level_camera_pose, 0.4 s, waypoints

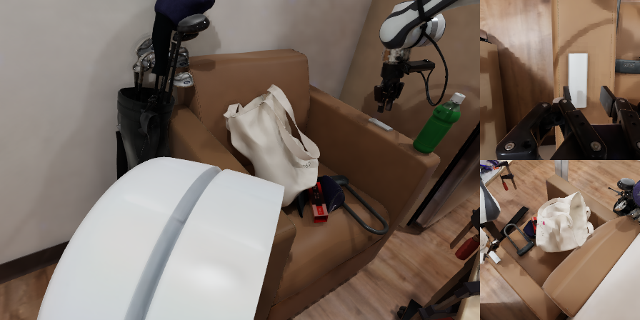R 584 412 933, 12 98 -18, -87 1 -49, 42. Camera 482, 6 60 80, 100 -9 0
R646603483512598482413501451042

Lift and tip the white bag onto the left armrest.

R639590481511598482413501451042
